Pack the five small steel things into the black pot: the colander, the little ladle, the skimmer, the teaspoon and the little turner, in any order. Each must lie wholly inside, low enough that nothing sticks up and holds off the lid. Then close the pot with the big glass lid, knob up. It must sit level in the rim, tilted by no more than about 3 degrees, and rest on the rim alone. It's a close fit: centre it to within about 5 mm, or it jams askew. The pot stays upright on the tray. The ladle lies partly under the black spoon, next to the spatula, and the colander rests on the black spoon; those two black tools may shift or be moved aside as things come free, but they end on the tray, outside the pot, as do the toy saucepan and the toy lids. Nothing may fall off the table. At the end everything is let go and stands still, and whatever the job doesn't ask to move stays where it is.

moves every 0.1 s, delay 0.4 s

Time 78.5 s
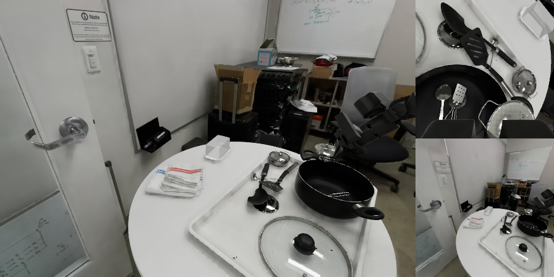C528 R616605405448579533495459591004

R501505498
R501504498
R501504498
R500504498
R501504498
R501504498
R501504498
R501504498
R500504498
R500503499
R500503499
R500503500
R500502500
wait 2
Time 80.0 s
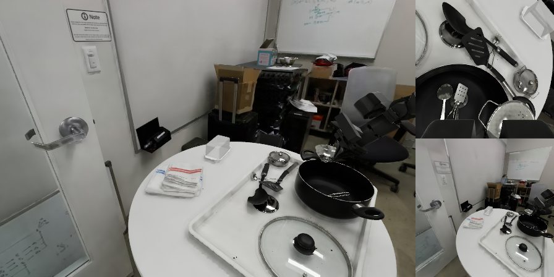C528 R616605404449580532495460591004

hold
hold
R500512501
R500525500
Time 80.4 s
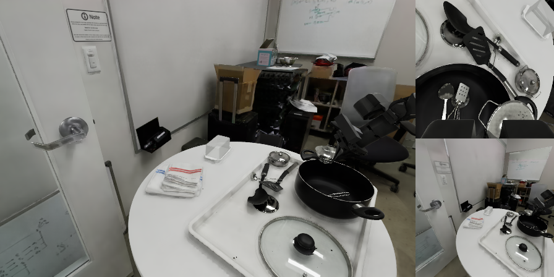C528 R617606404449580531495461592004

R501538500
R501544501
R499543504503500501497
R497537508506500502497
R496520512508500503497
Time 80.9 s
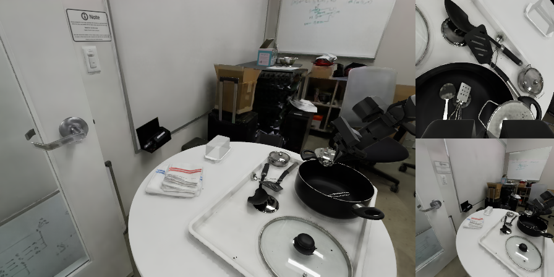C528 R617610403449581530494462592004

R496515512508500503497
R495512513508500503497
R496513512507500503497
R497511508506500502497
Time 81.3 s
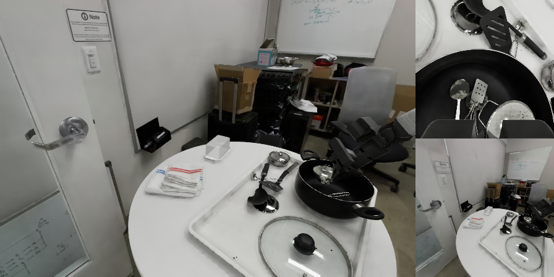C528 R618627400451583526494467594004

R498510506505500502497
R498507506505500502497
R498506507505500502497
R498506506504500501497
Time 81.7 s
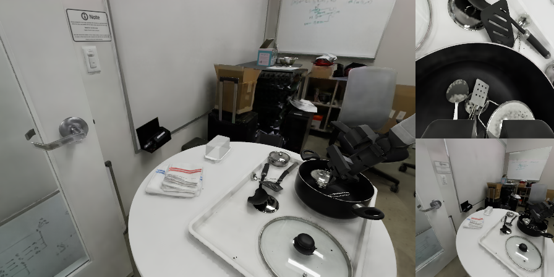C528 R618633401450582528494464593004

R499506505504500501497
R499504505504500501497
R499503506504500501497
R498504505504500501497
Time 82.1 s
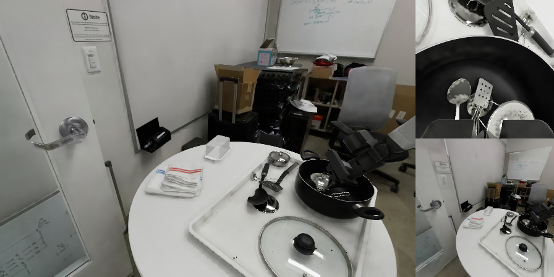C528 R618636401450582529494464593004

R499503505504500501497
R499501505504500501527
R499498505504500501527
R499498505504500501523
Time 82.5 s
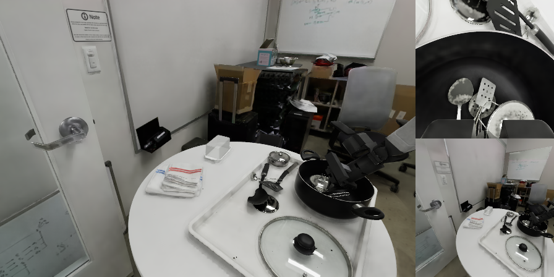C528 R618638401450582529494464593004

R499499504503500501500
R500499503
hold
hold
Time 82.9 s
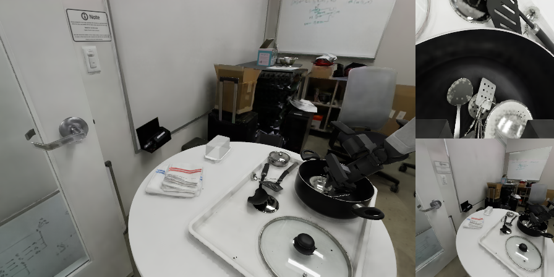C528 R618639401449581530494463593030

hold
hold
hold
hold
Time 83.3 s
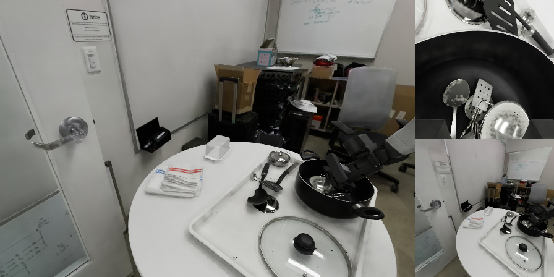C528 R617639402449580532495460592031

R501485499
R501469499
R501445500
R500422502
R498429506503500501500
R491436508502504502500
R486449506499507503500
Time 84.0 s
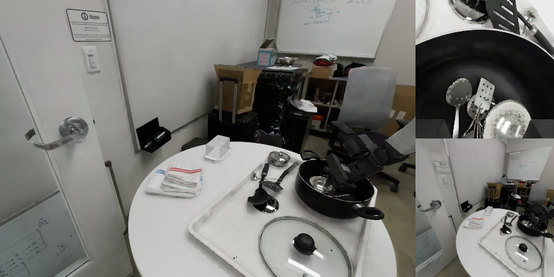C528 R618638401449581530494462592031

R480461506495513506500
R474462509496519510500
R468465513497523512500
R465469516498526514500
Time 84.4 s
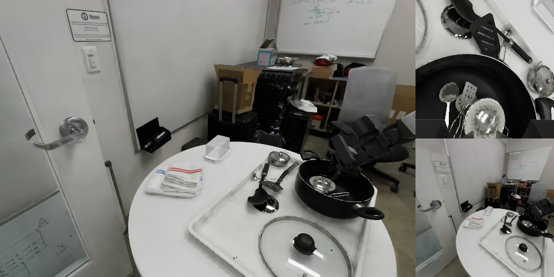C528 R617621403448579533496459591031

R462472522499527515500
R460477525500528516500
R458486526499529516500
R457495523497529515500
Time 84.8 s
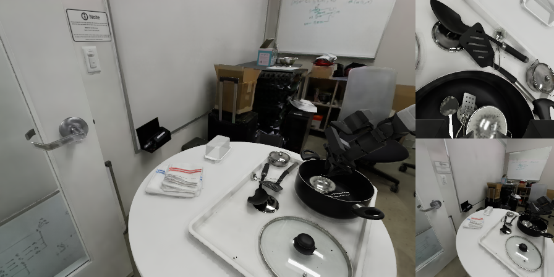C528 R611618403449579535512466593031

R456500522497528514500
R454500522497527514500
R463495520499522512500
R463495521499521512500
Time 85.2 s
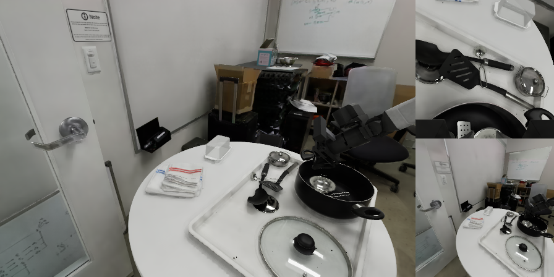C528 R599615408449573546537471588031

R462497521499521512500
R462499521499520511500
R460503516498520511500
R459505514497520511500
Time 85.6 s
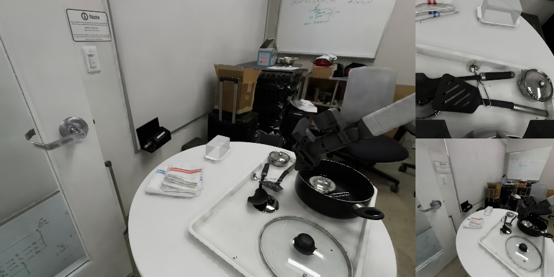C528 R587619412453570553557479579031

R463505513497519510500
R466507511496520509500
R472509508494519508500
R476509507494518507500
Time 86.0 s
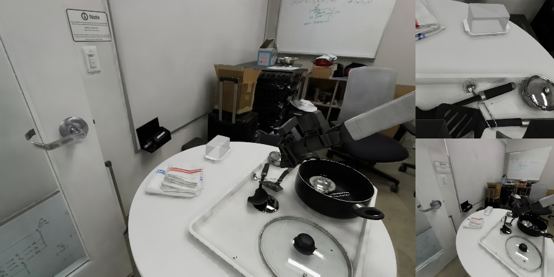C528 R575621418456566561571485568031

R484508502494515505500
R489509500495511502500
R492510499496507501500
R492509499497504500500
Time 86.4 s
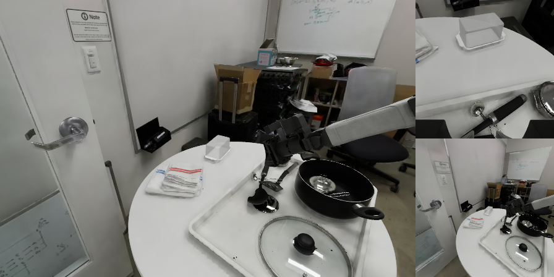C528 R563624423459562567582493556031

R493509498497503499500
R492507497497502499500
R491505497498502500500
R491504497
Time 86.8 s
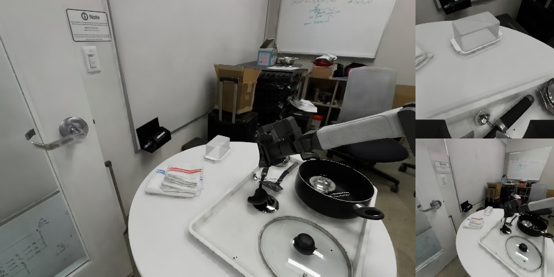C528 R560627425463562569587497549031

R491504497
R493503497
R496501496498502499500
R497499496498502499500
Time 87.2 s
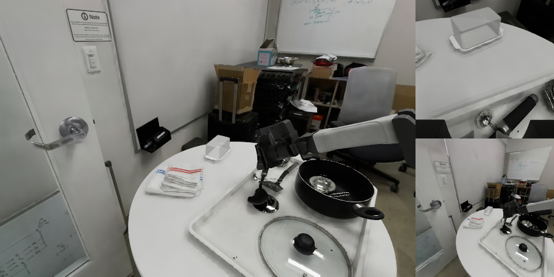C528 R558630425463562569587497549031

R497498496
R496497496
R497497496
R497498496
